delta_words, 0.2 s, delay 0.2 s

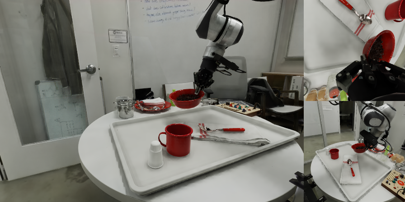R 223 145 710, -36 92 -13, -82 -38 -42, 7. Camera 300, -1 25 97, 100 3 0

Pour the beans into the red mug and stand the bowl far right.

R left 18 up 47 near 78 tipaway 9 ccw 12 tipright 13 close 7
